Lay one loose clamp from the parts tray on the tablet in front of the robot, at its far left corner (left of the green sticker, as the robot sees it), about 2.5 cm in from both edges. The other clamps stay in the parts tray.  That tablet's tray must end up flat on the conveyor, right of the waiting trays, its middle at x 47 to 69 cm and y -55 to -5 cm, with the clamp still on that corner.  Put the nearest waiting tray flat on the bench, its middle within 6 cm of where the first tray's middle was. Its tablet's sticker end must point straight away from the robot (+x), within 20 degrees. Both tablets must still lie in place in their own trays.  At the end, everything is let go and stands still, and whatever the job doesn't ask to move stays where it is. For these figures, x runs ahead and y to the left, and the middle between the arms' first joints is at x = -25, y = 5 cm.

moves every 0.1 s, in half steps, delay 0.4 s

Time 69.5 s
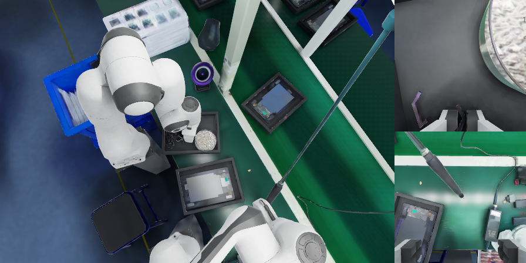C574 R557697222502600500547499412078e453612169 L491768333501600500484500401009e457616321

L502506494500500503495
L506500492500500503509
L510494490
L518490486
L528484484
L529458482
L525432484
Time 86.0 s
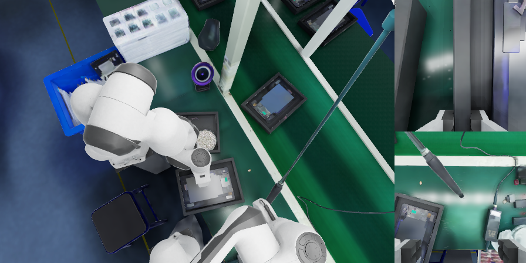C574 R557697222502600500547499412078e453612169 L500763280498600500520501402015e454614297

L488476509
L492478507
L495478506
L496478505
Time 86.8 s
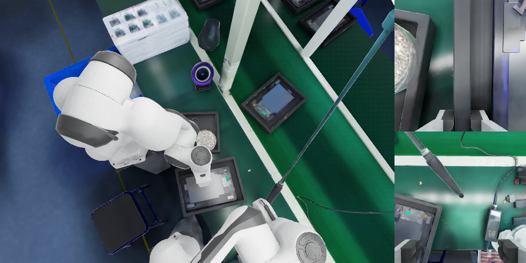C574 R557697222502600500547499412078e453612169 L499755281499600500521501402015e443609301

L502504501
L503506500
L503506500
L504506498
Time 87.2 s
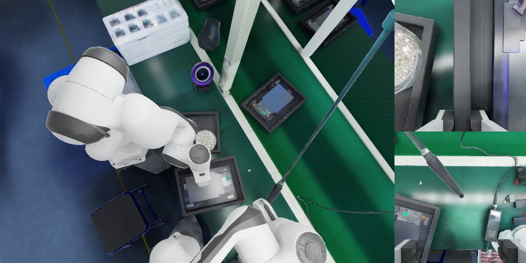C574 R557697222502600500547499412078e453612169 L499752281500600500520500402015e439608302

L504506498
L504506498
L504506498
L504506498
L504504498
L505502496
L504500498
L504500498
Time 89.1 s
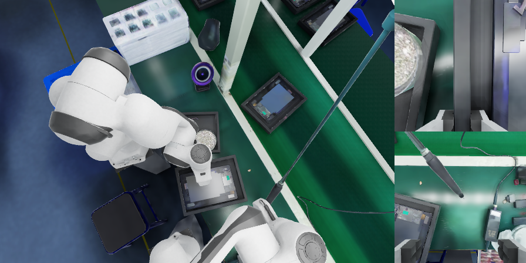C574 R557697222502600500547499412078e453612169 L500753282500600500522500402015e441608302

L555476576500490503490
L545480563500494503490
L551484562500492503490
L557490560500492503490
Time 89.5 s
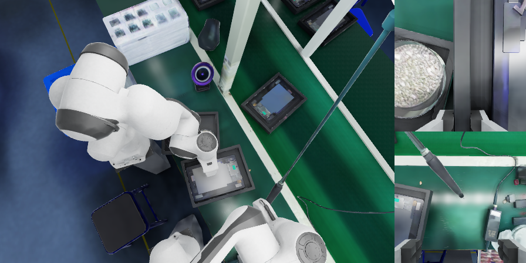C574 R557697222502600500547499412078e453612169 L507751292501600500528499404015e441608305

L565492563502490504490
L557496554502492504490
L562498553501492506490
L568498553501492506490
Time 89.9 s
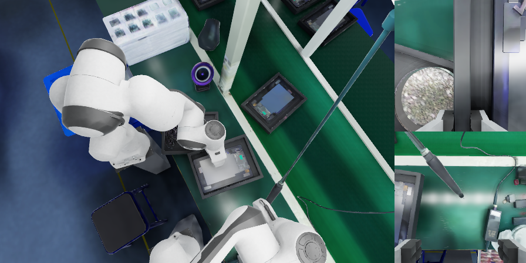C574 R557697222502600500547499412078e453612169 L515748302502600500532499405015e442609307

L577498557499492504490
L566498549499492504490
L570502550499492504490
L574502548501492506490
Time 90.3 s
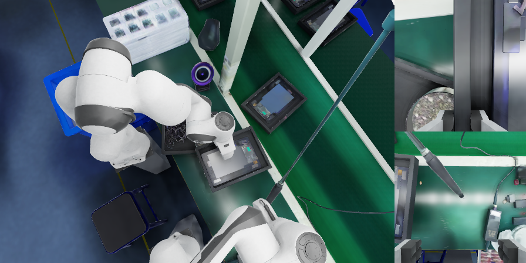C574 R557697222502600500547499412078e453612169 L523747309502600500537499407015e446610308

L583502549502492504490
L571502542502494504490
L578504540500494503490
L582504538499494504490
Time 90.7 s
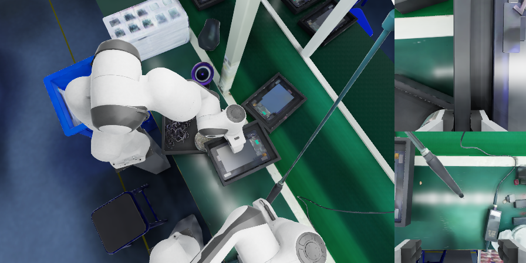C574 R557697222502600500547499412078e453612169 L533746316502600500541499409015e453613309

L591504540499492504490
L577504534501494506490
L582506531501494506490
L585506528499494504490
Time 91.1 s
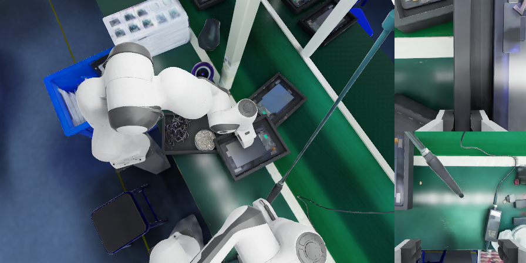C574 R557697222502600500547499412078e453612169 L544747321502600500544499410015e460616310

L596506526500494503490
L581504522500494503490
L585508518500496503490
L590510511499494504490
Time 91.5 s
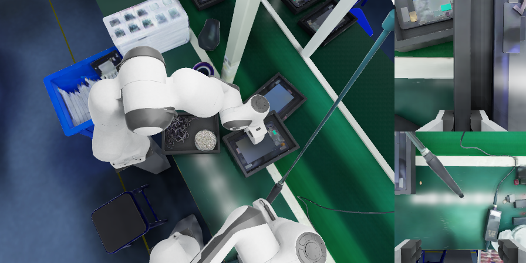C574 R557697222502600500547499412078e453612169 L556747325501600500546499411015e467621311

L599510509499494504490
L585508508499494504490
L590510501500494503490
L592512495500494503490
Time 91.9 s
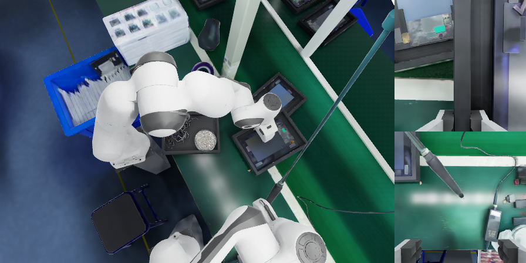C574 R557697222502600500547499412078e453612169 L567749327502600500548499412015e474627311

L600512492500494503490
L586508493500494503490
L590510491
L593510488
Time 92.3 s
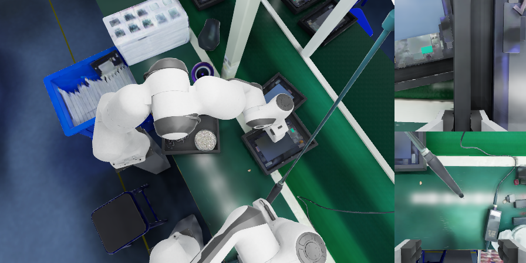C574 R557697222502600500547499412078e453612169 L579751327501600500548499412015e481634311

L602512486
L587508489
L590510489
L594512489
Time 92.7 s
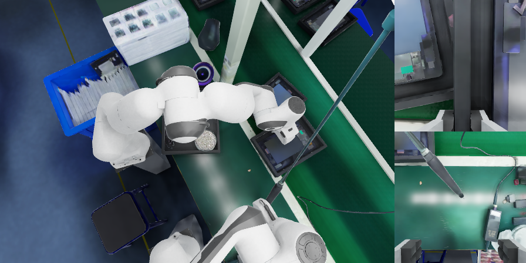C574 R557697222502600500547499412078e453612169 L590753325501600500549499413015e488643311

L582508492
L573514494
L561522497
L544528502
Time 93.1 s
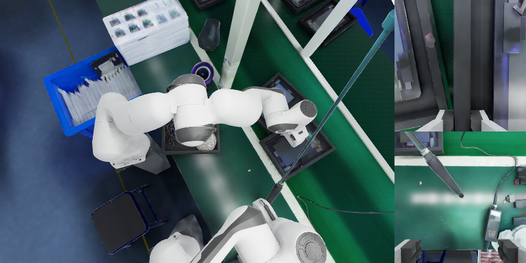C574 R557697222502600500547499412078e453612169 L602755322501600499549499413015e493654310

L535532504
L522522507
L517518508
L514510508
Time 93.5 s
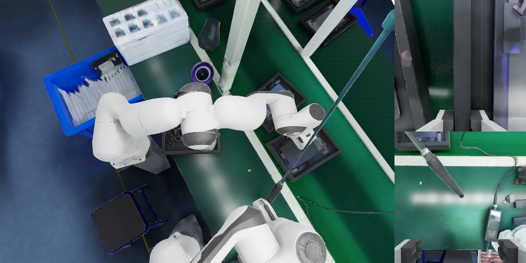C574 R557697222502600500547499412078e453612169 L610759319500600499549499413015e498665310

L511506509
L509502507
L509502507
L508504506
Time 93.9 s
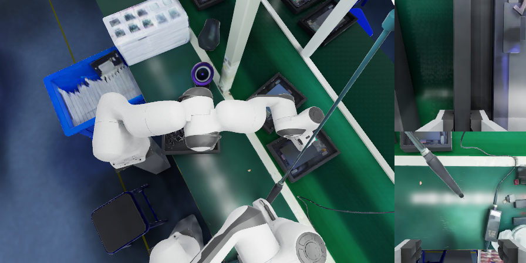C574 R557697222502600500547499412078e453612169 L612765319500600499549499413015e499673311

L508506506
L508510506
L508508506
L506508505
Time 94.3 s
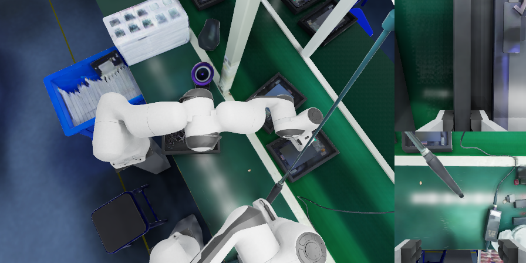C574 R557697222502600500547499412078e453612169 L613767319500600499549499413015e500676311

L505508506
L505508506
L505508506
L505508506
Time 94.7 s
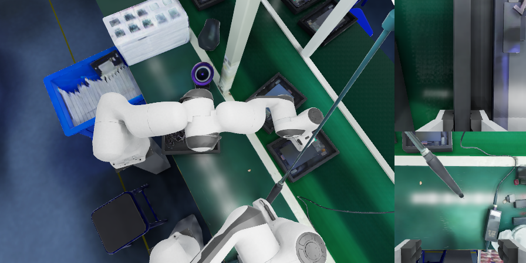C574 R557697222502600500547499412078e453612169 L613767319500600499549499413015e500676311

L502508507
L502508507
L501508506
L501508506
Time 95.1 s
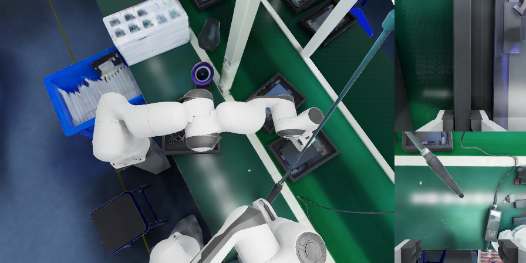C574 R557697222502600500547499412078e453612169 L613767319500600499549499413015e500677311

L501508506
L499508507
L499508507
L499508507503500500514
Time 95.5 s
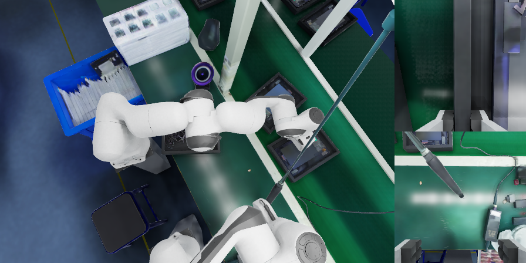C574 R557697222502600500547499412078e453612169 L614767319500600499550499413015e500678311

L499508507503500500514
L499508507503500500513
L499506504
hold
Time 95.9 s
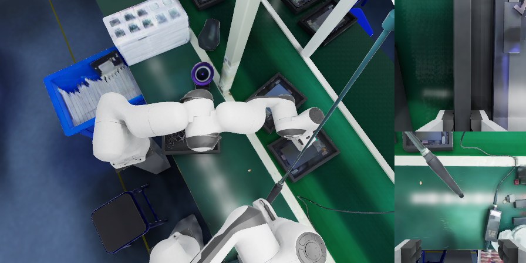C574 R557697222502600500547499412078e453612169 L614767319500600499550499413015e500678311

hold
hold
hold
hold
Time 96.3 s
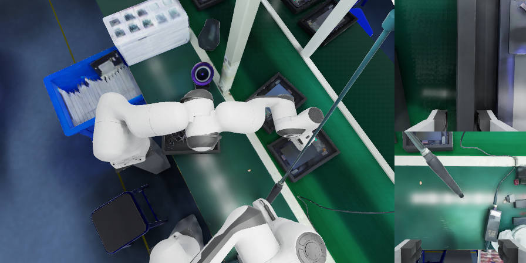C574 R557697222502600500547499412078e453612169 L614768320500600499551499414028e500679312

L499482502
L499466502
L497444508502498501507
L494424511500496503507
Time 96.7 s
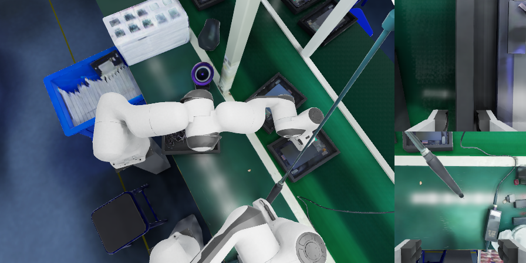C574 R557697222502600500547499412078e453612169 L614768320500600499550499413028e500679312

L487432540500488503506
L478448561499484504500
L469468567498482509500
L467482563498484509500
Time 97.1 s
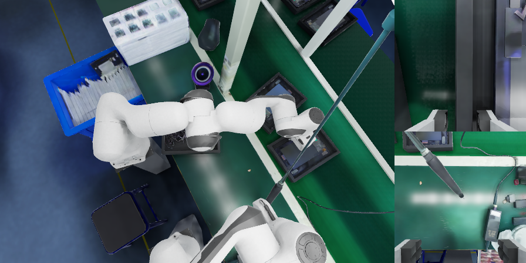C574 R557697222502600500547499412078e453612169 L615767320502600500550499414031e500678312

L468486551497484508500
L471486538497486508500
L476482527497488508500
L478480521495490506500
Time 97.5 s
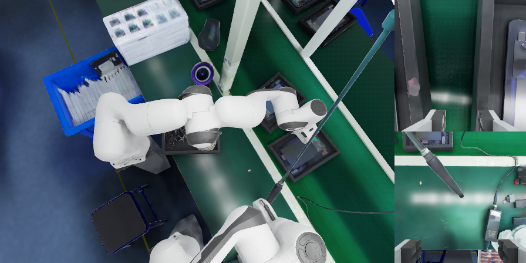C574 R557697222502600500547499412078e453612169 L615761329503600501556499417033e500675314

L479480514495492506500
L480480512495494506500
L479482511495494506500
L480482512495494506500
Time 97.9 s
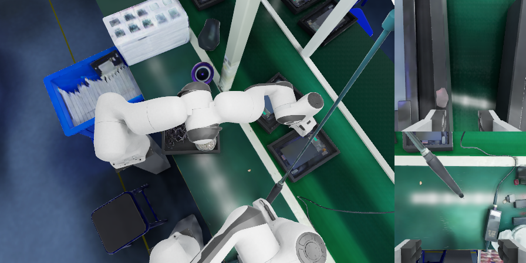C574 R557697222502600500547499412078e453612169 L614762336502600502561500421033e499675317

L480482512495492506500
L481482508495494506500
L482482501494496505500
L482482497494498505500
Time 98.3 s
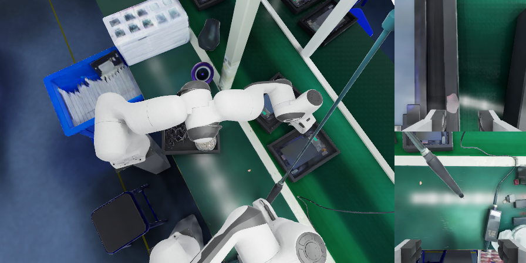C574 R557697222502600500547499412078e453612169 L613762339502600502563500423033e499675318

L483482492494498505500
L483482492494498505500
L483482492494498505500
L484482495496498505500
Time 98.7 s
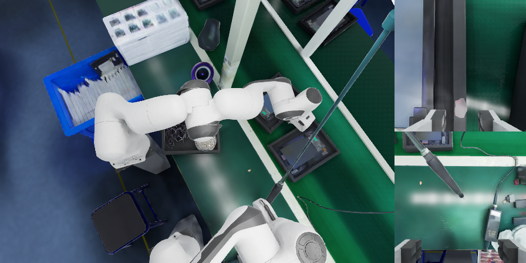C574 R557697222502600500547499412078e453612169 L613762341502600503565501424033e499675319

L485484496
L489488494
L494494495
L498500496
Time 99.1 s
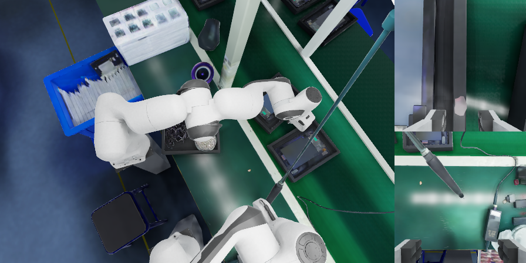C574 R557697222502600500547499412078e453612169 L612762341502600501566499425033e499674319

L500504500
L502506501
L503504502
L504502501
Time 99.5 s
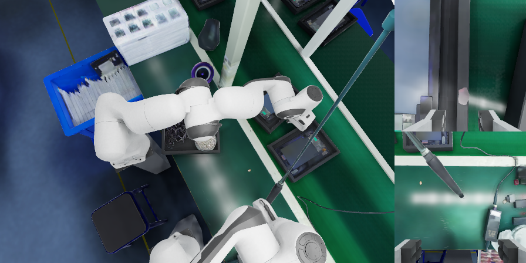C574 R557697222502600500547499412078e453612169 L611760340500600500566500425033e498671319

L506502502
L504502501
L504502501
L504502501
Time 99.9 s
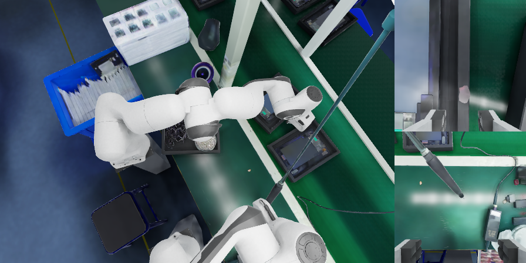C574 R557697222502600500547499412078e453612169 L610760340499600500566501425033e498671318

L504502501
L507510501
L508520499500502500500
L508526499
L510532500
L510528500
L510524500
L510522500
L510520500
L510522500
L510524503
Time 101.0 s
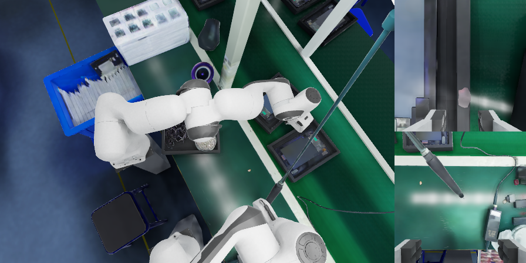C574 R557697222502600500547499412078e453612169 L610763340499600500565501424033e499674318

L510522503
L510516503
L510512503
L510508503
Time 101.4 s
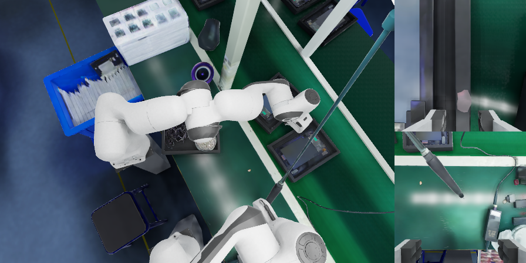C574 R557697222502600500547499412078e453612169 L610765340498600500565501424033e499675318

L510506503
L510506503
L510506503
L508506503
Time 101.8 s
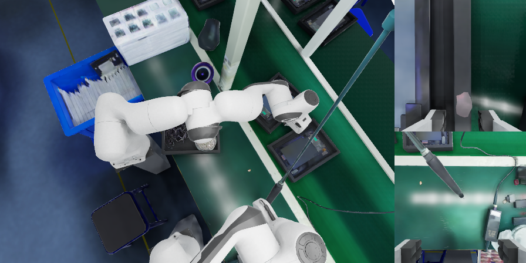C574 R557697222502600500547499412078e453612169 L610767340498600500565502424033e499677318

L504504501
hold
hold
L501498496
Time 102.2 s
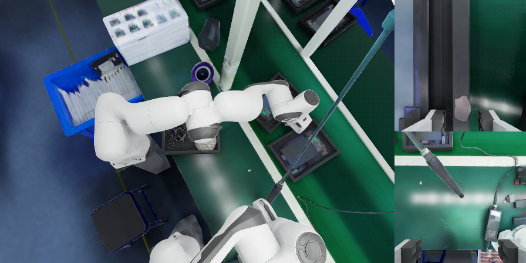C574 R557697222502600500547499412078e453612169 L611768340499600501565501424033e499678319

hold
hold
hold
hold
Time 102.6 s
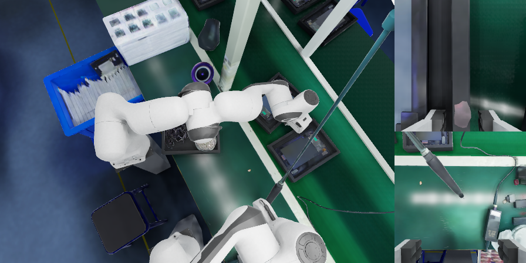C574 R557697222502600500547499412078e453612169 L611768340499600500565501424033e500679319

L499500502500500500467
L499500502500500500467
L497500500500500500481
L498500499500500500486
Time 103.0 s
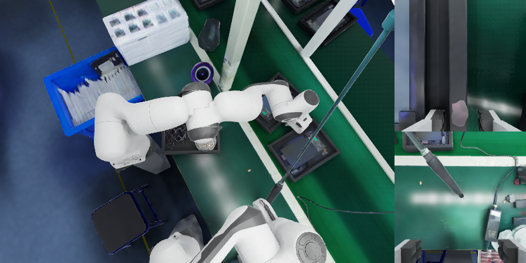C574 R557697222502600500547499412078e453612169 L611768340500600500565500424033e500679319

L498500499500500500486
L498500499500500500486
L498484499
L498466499
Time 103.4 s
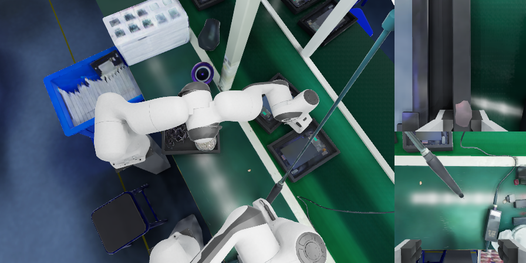C574 R557697222502600500547499412078e453612169 L611768340500600500565500424015e499679319

L498440499
L498414499
L496406502
L490410503
L485432503
L480454502502500507490
L479470501501500508490
L480478500501500508490
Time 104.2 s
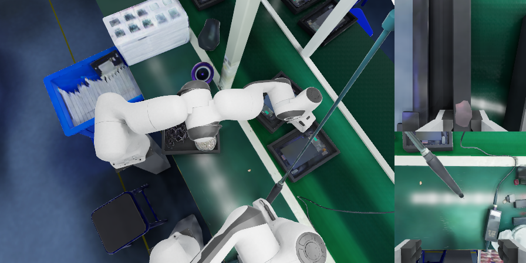C574 R557697222502600500547499412078e453612169 L613761340502600500565498424015e499676319

L483478499502500507490
L484474501502500507490
L487474500
L492478501
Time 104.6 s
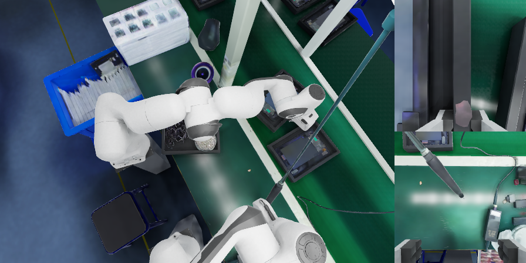C574 R557697222502600500547499412078e453612169 L613757340503600499565498424015e499672319

L493486502
L498498503
L498506503
L499508504
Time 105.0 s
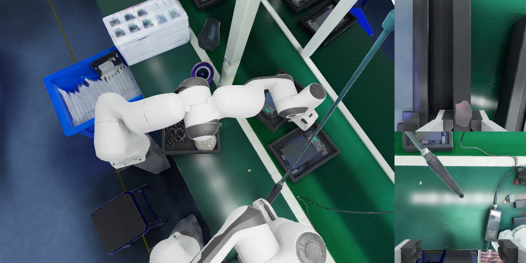C574 R557697222502600500547499412078e453612169 L612755340500600499566499424015e498671319

L502506504
L505504504
L506502502
L507502501
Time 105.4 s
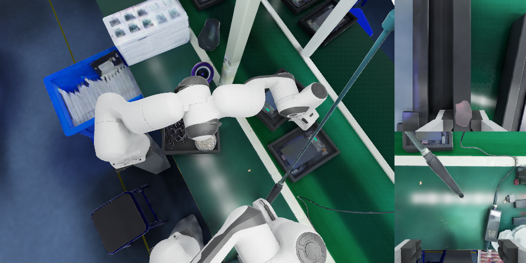C574 R557697222502600500547499412078e453612169 L611754340499600499565500424015e498669319

L507502501
L507502501
L507502501
L500498497500508497490
L492496494500514497490
L477490487500526497490
L460484479498538499490
L441476472497548500490
L426468465496554502490
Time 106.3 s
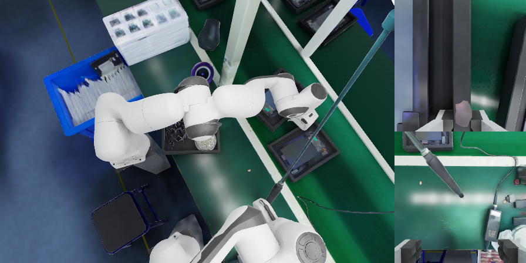C574 R557697222502600500547499412078e453612169 L611754340499600500565501424015e498668318

L417466461496558502490
L409466460494560501490
L404470461494562501490
L401472461494562501490
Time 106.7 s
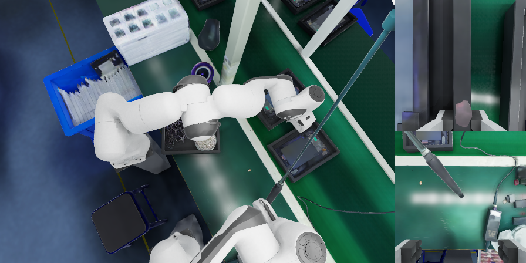C574 R557697222502600500547499412078e453612169 L608754339500600502552502415015e496663317

L400474466494562501490
L399476467494562501490
L400478468494562498490
L401478471494564498490
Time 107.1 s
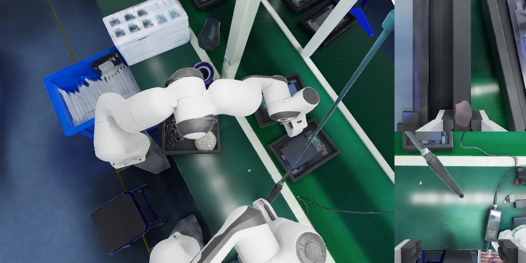C574 R557697222502600500547499412078e453612169 L600750335499600502527502404015e492651316

L401480471494564498490
L401480474495564496490
L400482476495562496490
L402482477495562496490
